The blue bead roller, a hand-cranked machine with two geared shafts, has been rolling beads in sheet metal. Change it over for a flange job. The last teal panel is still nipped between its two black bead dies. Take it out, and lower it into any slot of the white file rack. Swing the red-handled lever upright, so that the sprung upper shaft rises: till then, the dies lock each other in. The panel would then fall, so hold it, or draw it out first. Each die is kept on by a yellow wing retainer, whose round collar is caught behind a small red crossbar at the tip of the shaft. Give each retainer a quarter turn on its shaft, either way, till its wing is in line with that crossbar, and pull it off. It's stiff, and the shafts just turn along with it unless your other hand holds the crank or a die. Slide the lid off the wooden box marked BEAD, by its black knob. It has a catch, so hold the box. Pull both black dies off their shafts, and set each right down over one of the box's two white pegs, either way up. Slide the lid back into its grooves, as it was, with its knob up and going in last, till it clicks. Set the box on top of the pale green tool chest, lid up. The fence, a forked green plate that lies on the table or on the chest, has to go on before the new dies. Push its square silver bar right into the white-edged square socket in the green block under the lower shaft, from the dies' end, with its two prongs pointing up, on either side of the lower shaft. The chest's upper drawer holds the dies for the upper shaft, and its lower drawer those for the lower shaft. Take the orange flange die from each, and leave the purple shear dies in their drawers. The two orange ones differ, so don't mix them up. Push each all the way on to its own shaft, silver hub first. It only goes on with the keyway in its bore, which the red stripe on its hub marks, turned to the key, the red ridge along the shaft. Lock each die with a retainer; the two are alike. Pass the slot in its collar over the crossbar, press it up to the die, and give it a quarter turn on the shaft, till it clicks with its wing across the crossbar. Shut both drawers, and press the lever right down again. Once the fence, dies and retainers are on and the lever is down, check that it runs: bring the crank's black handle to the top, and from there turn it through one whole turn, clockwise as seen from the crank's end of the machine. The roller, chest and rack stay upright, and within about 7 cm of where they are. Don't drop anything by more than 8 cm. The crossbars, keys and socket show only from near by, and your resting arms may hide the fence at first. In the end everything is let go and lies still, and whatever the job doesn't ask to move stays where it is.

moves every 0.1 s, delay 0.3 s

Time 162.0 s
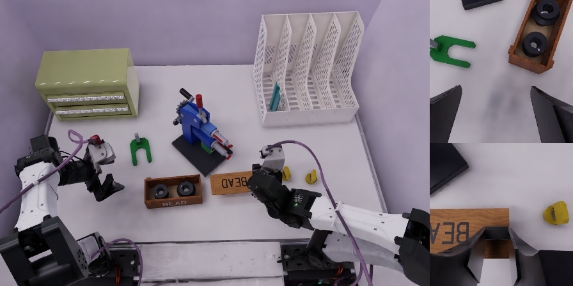C559 R541718347491553584599501510028 L441706341576551540545503411087

L564497507511516489500
L552501510507511491500
L530507513501504494500
L515514512496500498500
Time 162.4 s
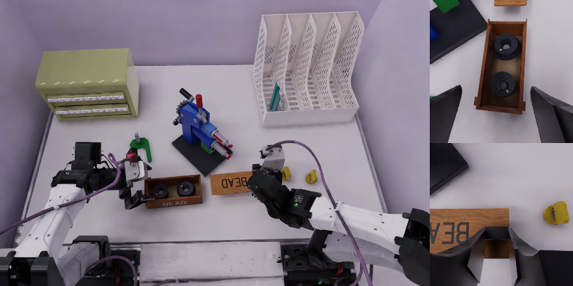C559 R541718347491553584599501510028 L466708336588543522518512402087

L504513511496497500500
L501511507496498501500
L500506506
L499504505
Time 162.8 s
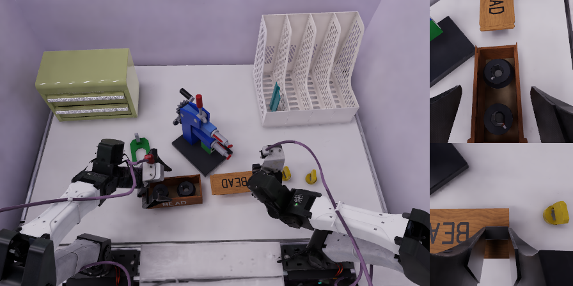C559 R541718347491553584599501510028 L476712337592538513510509401087

L500501505
L499500505
L500500505
L499500505
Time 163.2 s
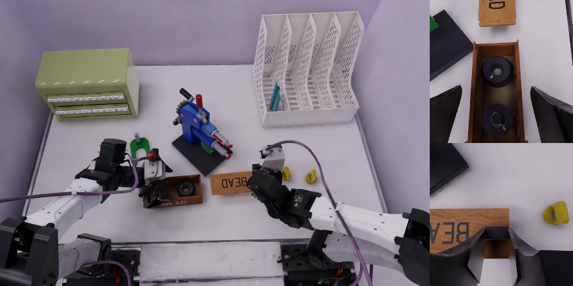C559 R541718347491553584599501510028 L476714337591539512511506401087

L500500504
L499501503
L500501502
hold
hold
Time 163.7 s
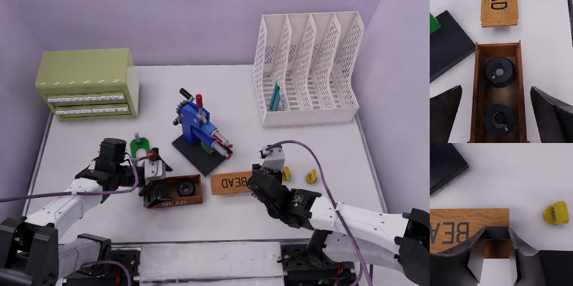C559 R541718347491553584599501510028 L476713338591539513511507401087

hold
hold
hold
R493499500 L500507498497500500500
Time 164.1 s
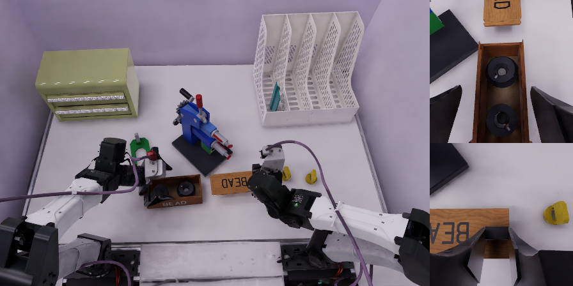C559 R541718347491553584599501510028 L476714339591539514512507401087

R487499501 L500513498494500501500
R482499501 L499521497492500502500
R481500500500499500490 L499525496491500503500
R486499499 L500524498495500502500
R491498500 L500522499
R496499500 L501516500502500500500
R497500499 L501510501503501499500
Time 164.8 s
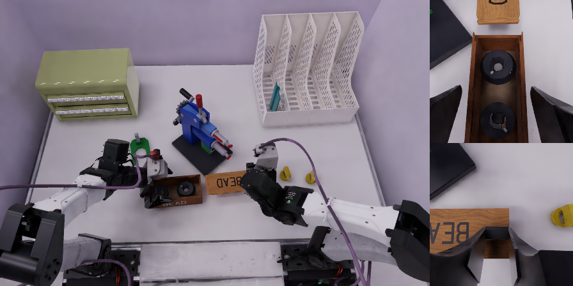C559 R537718347490554583599500512028 L476719338590542511513499401087

R498501499 L501503502504501499500
R498500499 L501500502503501499500
hold
hold
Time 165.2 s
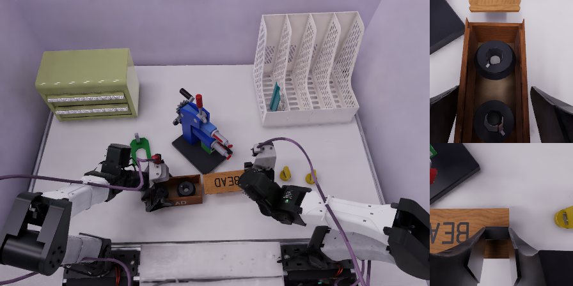C559 R535717347490554583599501512028 L476725338590543511513498401087

hold
L500501498
hold
hold
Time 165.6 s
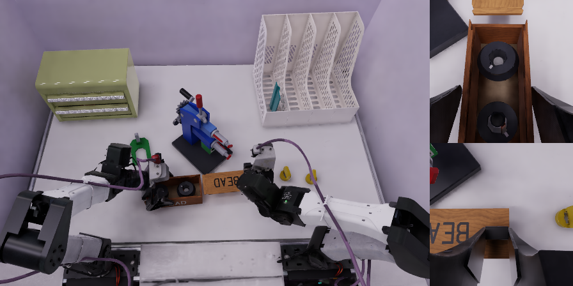C559 R535717347490554584599501511028 L476725338590543511513499401087

hold
L501499500501501499460
L501499500501501499460
L501499500500501500460
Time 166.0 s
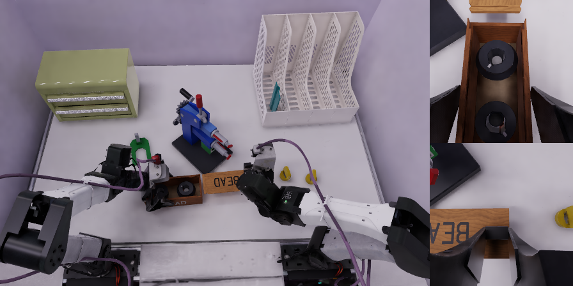C559 R535717347490553584599501511028 L476725338590543511513499401087

L501499500500500500460
L501499500500500500460
L501499500500500500460
hold
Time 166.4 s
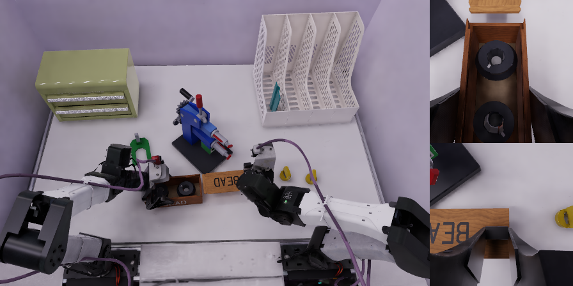C559 R535717347490553584599501511028 L476725338590543511513500401075

hold
hold
hold
hold
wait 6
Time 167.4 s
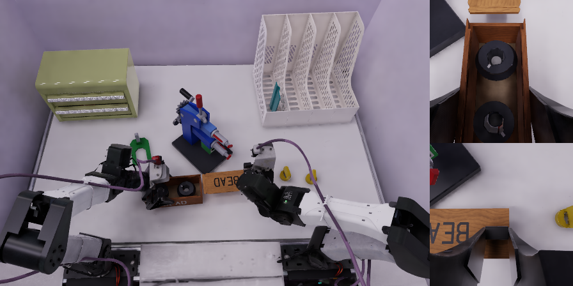C559 R535717347490553584599501511028 L476725338590543511512500401075

R498502498
R497503497
R495503496
R494502497
R495501499500503501490
R496500500500503501490
R498501500
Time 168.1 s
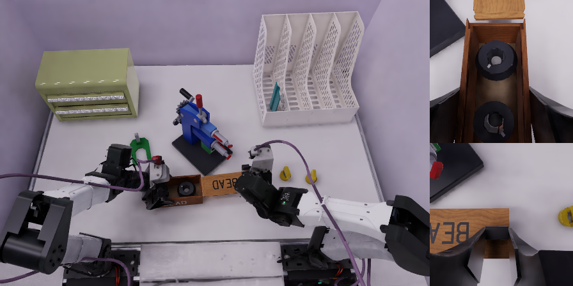C559 R534718346489554584599500513028 L476725338590543511512500401075

hold
R503501499
R503501499
R503501500
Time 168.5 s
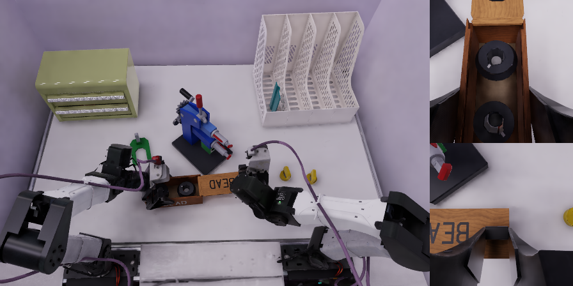C559 R532718346489554584599501512028 L476725338590543511512500401075

R503501500
R504501500
R503501500
R503501500
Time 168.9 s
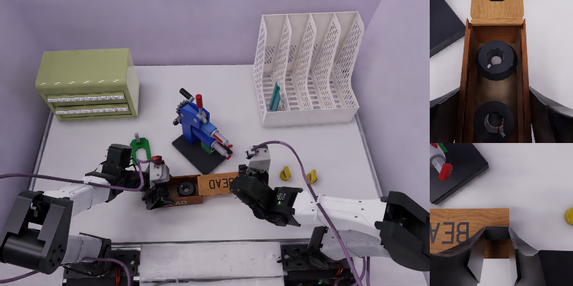C559 R531718346489554584599502511028 L476725338590543511512500401075

R502501500
hold
hold
hold
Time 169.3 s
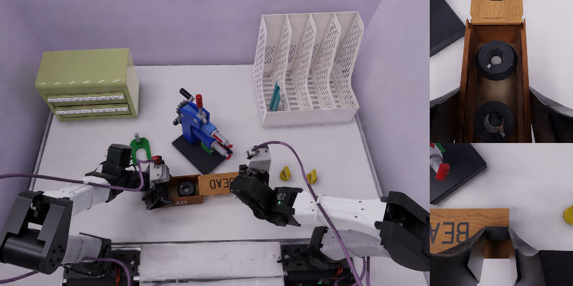C559 R532718346490554584599501511028 L476725338590543511512499401075

hold
R500502500
R500506500
R499509500
R499511500
R499510500
R500509499
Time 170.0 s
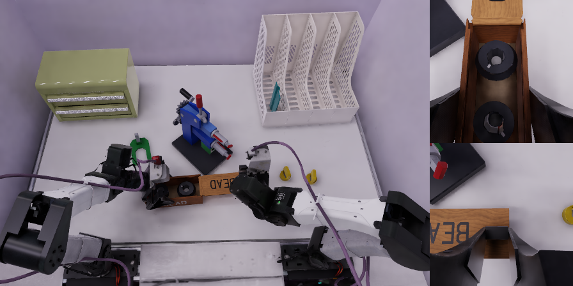C559 R532719346491554584599500510028 L476725338590543511512499401075

R501510499
R501510498
R498510498
R496509497
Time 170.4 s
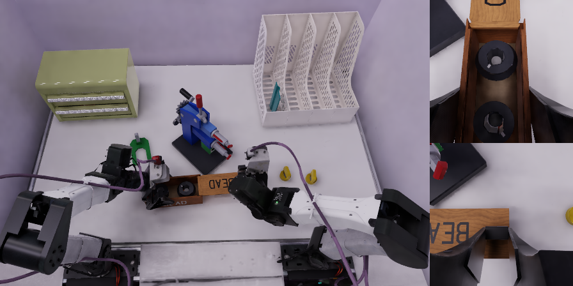C559 R531720346491554584600501510028 L476725338590543511513500401075

R494508496
R492507496
R490506496
R490505497
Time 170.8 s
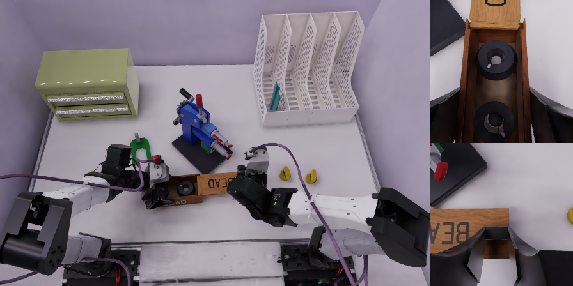C559 R531720347492553585600502509028 L476725338589543512514500401075

R494505497
R497505497499498499490
R497505497
R497505497
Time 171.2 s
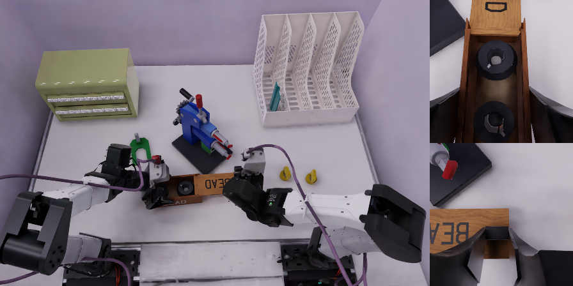C559 R529720346492552585600502508028 L476725338589543512514500401075

R497505497498498499490
R498505497498498499490
R500500500500500500490
hold
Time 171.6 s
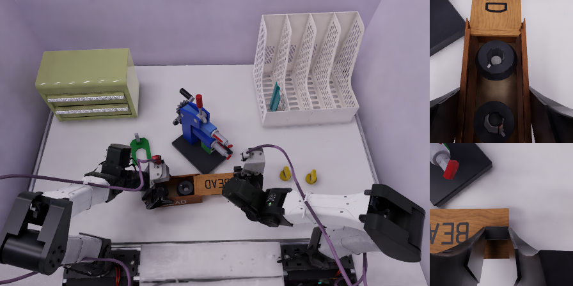C559 R528720346492552585600502508028 L476725338589543512514500401075

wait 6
R496500499
R493500498499499499490
R487500496
R484500496498498499490
R482501495
R481501496
R478502496
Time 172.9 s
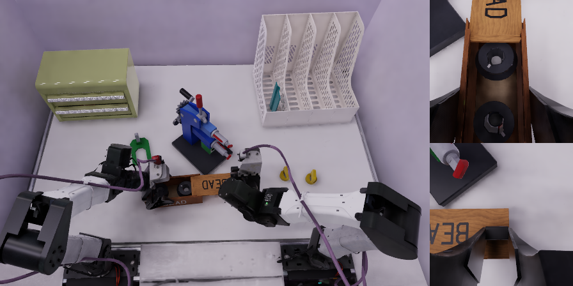C559 R525720346491553585600502509028 L476725338590543511513500401075

R477503495
R478503495
R479503496
R479504496
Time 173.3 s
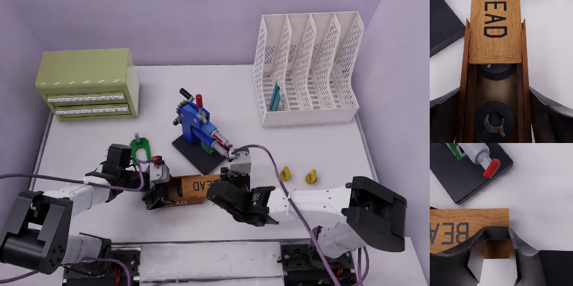C559 R518720345490553584599502511028 L476725338590543511512500401075

R478504496
R477504496
R477504495
R478504495
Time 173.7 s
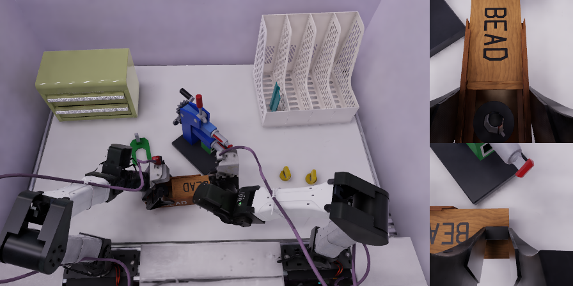C559 R511720344490553585599501511028 L476725338590543511512500401075

R479503495
R487504496
R488504496
R489505496
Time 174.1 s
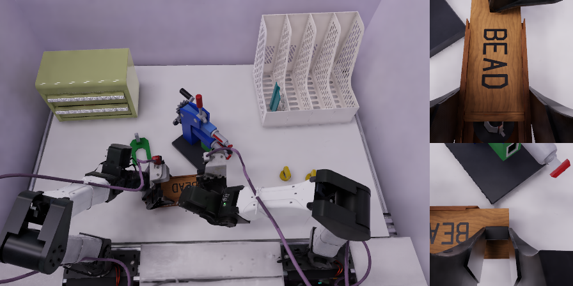C559 R502720343490552585599501511028 L476725338590543511512500401075

R489505496
R489505496
R491505497
R491505497
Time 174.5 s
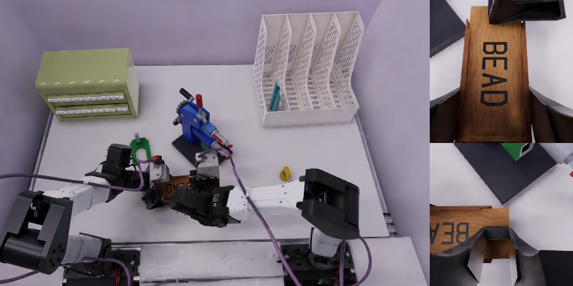C559 R498720343491552585599501510028 L476725338590543511513500401075

R491505497
R492505497
R491506497
R492506497
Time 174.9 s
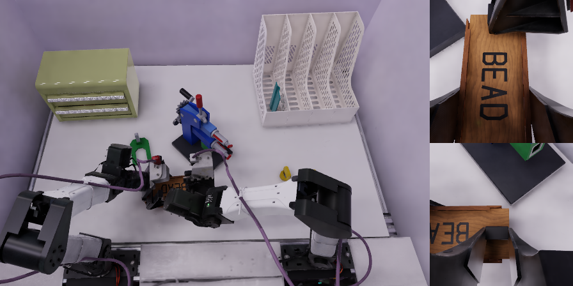C559 R495719342491552585599500510028 L476725338590543511513500401075

R494506497
R494506498
R494506498498499502490
R494506498498499502490
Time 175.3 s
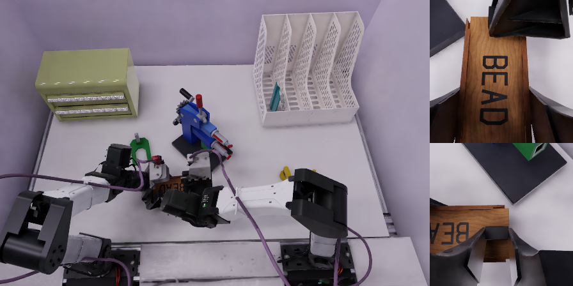C559 R494719342492552585600499509028 L476725338590543511513500401075

R500500500500500500490
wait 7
R497500499
R491500499499499501490
R487500499
R482501498
R477501498498499503490
R474501497498498504490
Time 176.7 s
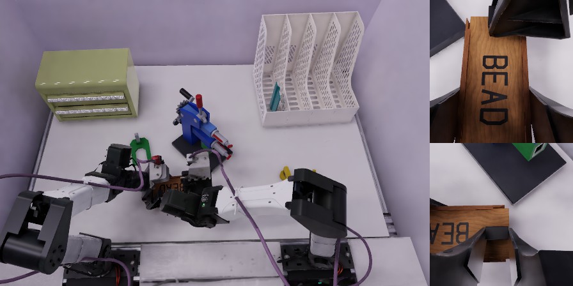C559 R494719342493552585600499509028 L476725338590543511513500401075

R473501496498498506490
R475500496498498506490
R473500495498498507490
R470500495498497508490
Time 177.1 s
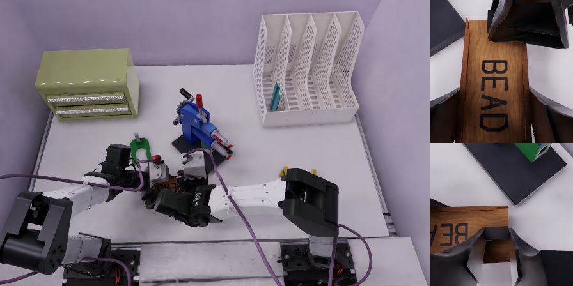C559 R492719342496552585600495508029 L476725338590543512513500401075

R471500495498497509490
R469500494498497510490
R467500494497496511490
R465500494497496511490
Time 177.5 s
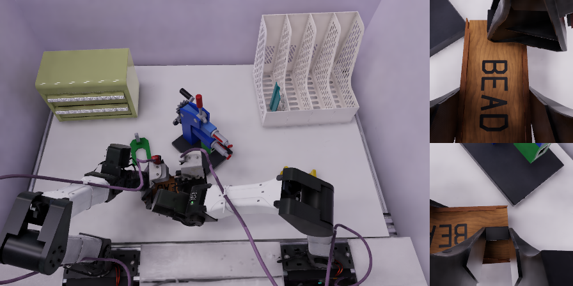C559 R492719343499552585599491507029 L476725338589543512514500401075

R500500500500500500490
hold
R500500499 L501500499
L501501499
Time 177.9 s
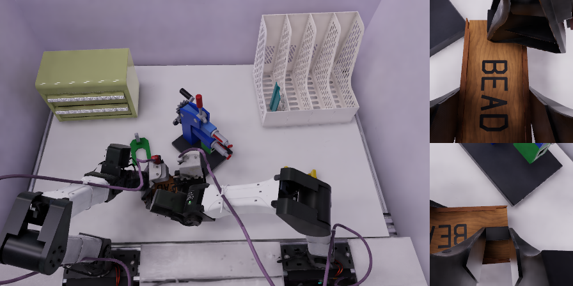C559 R492719343500552585599489507029 L475725338589543512514500401075

L501501499
L501501499
L502500499
L502500499
L501501499
L501500499
hold
L501500499
R500500499499499503508 L501500499500501499514
R501500500499498505500
R501499500498497508519 L501500499500501499511
R501497500497496510518 L497504502
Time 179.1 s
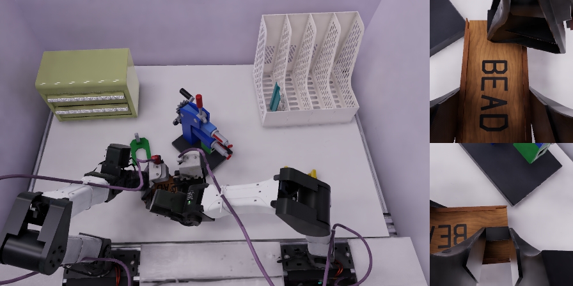C559 R492719343500552585599489506030 L475725338589543512514500401075

R501490500497496511515 L495504504501497502500
R499483500497496512500 L495503504501497502500
R503468502499498511500 L496495504505497501500
R506455504500499510500 L497487504509498501500
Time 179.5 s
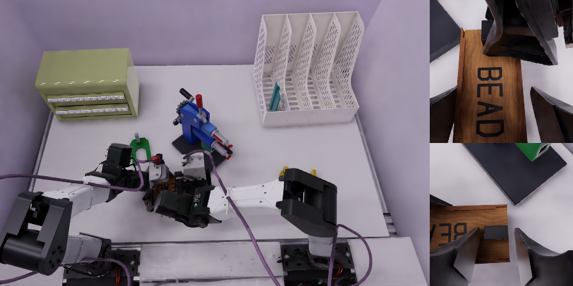C559 R492720342495552585600496508046 L477724337591540509510499401086

R519444504501500503500 L497475506514498499500
R532439504500501495500 L496469506517497498500
R544435504499502487500 L496468505518497498500
R553433505499503481500 L496468504517497499500
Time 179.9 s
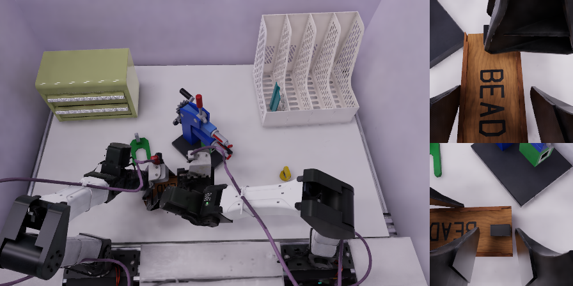C559 R491712342487551585599508510047 L477721338592539511510504401086

R554446503499503479500 L493476507512492501500
R552460502499503479500 L490482511507488502500
R542479501499502482500 L483494519495477506500
R532490502499501485500 L476504526485467509500
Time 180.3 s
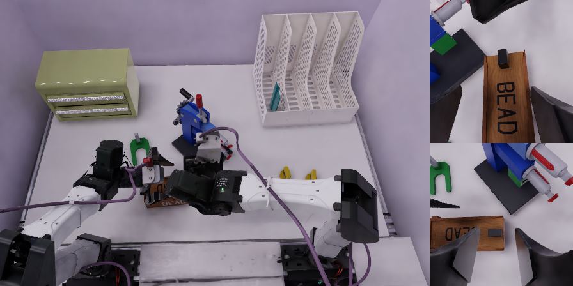C559 R497692343488551585599507509047 L478708339593531518510524404086

R524493503500501489500 L471511532478458511500
R519492504501501493500 L467515535474453511500
R515491504501501495500 L463518536474448510484
R514490504501502496500 L460518537476445508484
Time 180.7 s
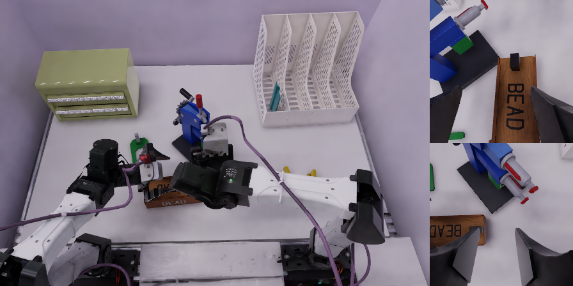C559 R505687342495553585600495509047 L476703342590532530522525406086

R512490504502502497500 L457519536479443506473
R508492502 L456518536482441505484
R505496501 L454515537485440504484
L454511538488439504495
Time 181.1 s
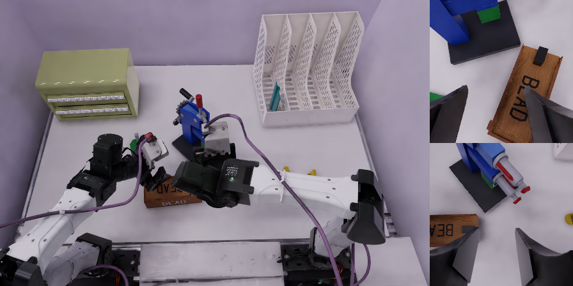C559 R508686343498554584599491508047 L470705350572547551554508416069

L452509538493439503500
R499502500 L451507537498438502500
R498502500 L450506535503439501500
R498502500 L450503535508439500500
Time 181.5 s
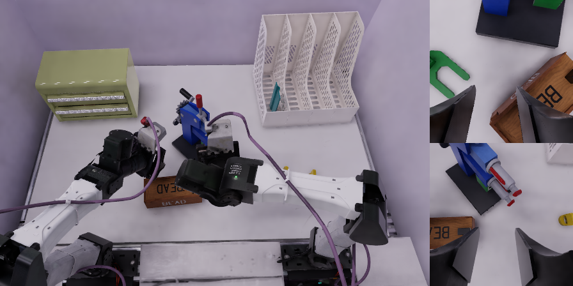C559 R510684343499552585599490507047 L463710358543560567585498447051

R498502500 L454501537511446500500
R498502500 L458501539513452501500
R498502500 L465503538513464501500
R499502500 L470505536512474502500
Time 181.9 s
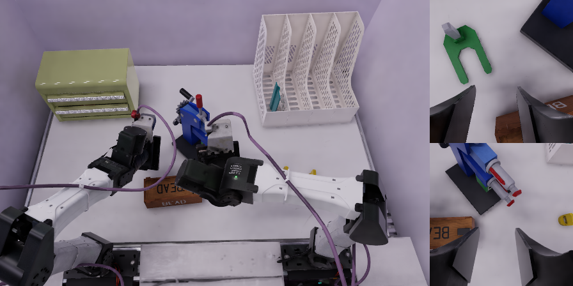C559 R510684343499552585599490507047 L455716365508566575600498491051

R499502500 L475500528512482502500
R499502500 L476494523511485502500
R499502500 L479489517510487502500
R499502500 L480490512508488503500
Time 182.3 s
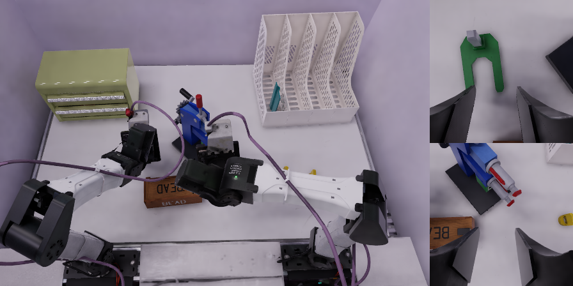C559 R510684343499552585599490507047 L450722373490564576599499515051

R499502500 L480493509507488504500
R499502500 L480493508506488504500
R499502500 L480493507506488504500
R499502500 L480493506506489504500
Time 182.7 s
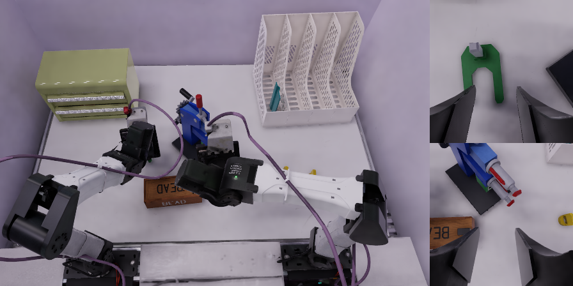C559 R510684343499552585599490507047 L450722376489562578599497517051

R499502500 L481494506505490504500
L484496504504491504500
R499502500 L487498501502493503500
R500502500 L492500499501496503500
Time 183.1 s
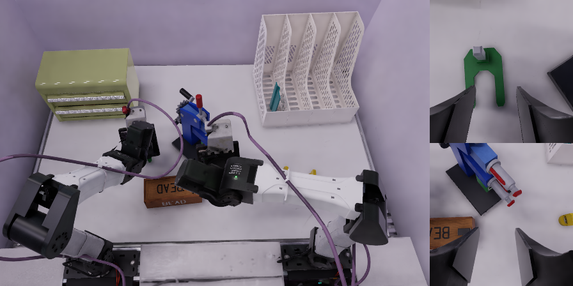C559 R509684343499552585599490507047 L448721377486560579598496520051

R500502500 L495500499
L497501498
L499502498
L500502498
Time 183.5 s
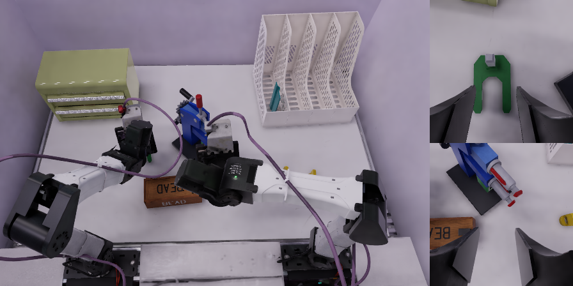C559 R509684343499552586599490507047 L445720378480557580597498526051

L500502498
L500502498
L500502498
L500502498
L500502498
L501502498
L501502498
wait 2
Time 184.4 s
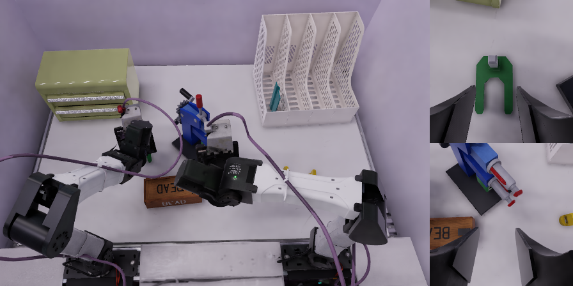C559 R509684343499552585599490507047 L445720378478556580596499527051

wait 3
L499504506
L496508511
L494512518
L492515523
L495512527
L496507530504501499500
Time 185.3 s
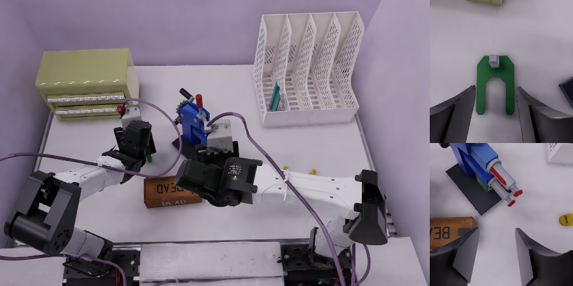C559 R509684343499552585599490507047 L443721379478557579596500527051

L500499528505501498500
L502492526506501498500
L504488522507501498500
L504487518506501498500
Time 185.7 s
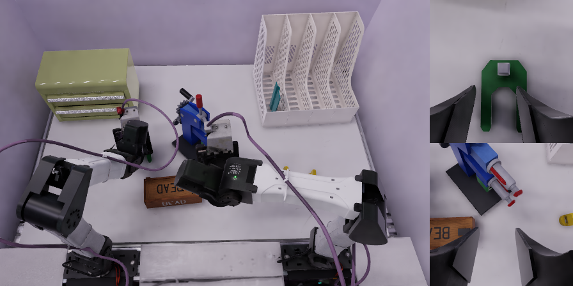C559 R509684343499552585599490507047 L440730382477561576596502528051

L504490515505501498500
L503491513504500499500
L503491513504500499500
L503491512504500499500
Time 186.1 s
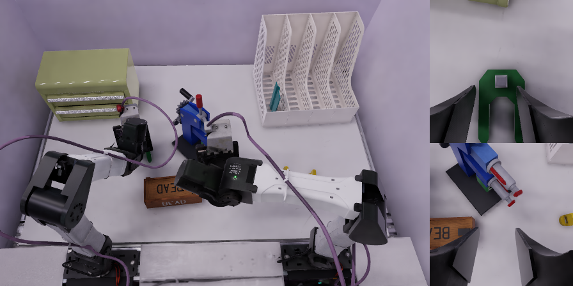C559 R509684343499552585599490507047 L440729385478559578596501527051

L502492511503500499500
L501494507
L500497503
L500500500
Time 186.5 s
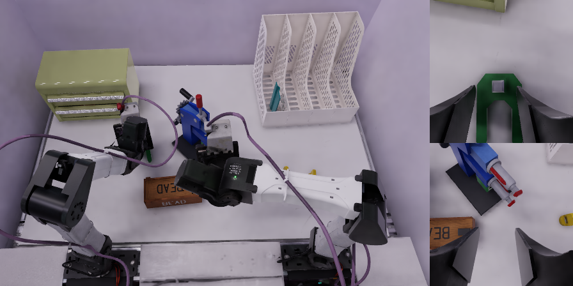C559 R509684343499552585599490507047 L440728387479558579596500526051

hold
hold
hold
hold
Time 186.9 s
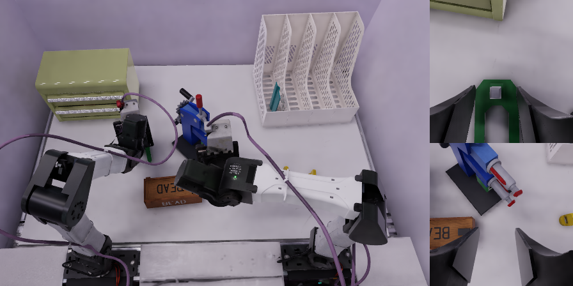C559 R509684343499552585599490507047 L441727388479556580596499527051

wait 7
L500501499500500500485
L500501499500500500485
L500501499500500500489
hold
hold
hold
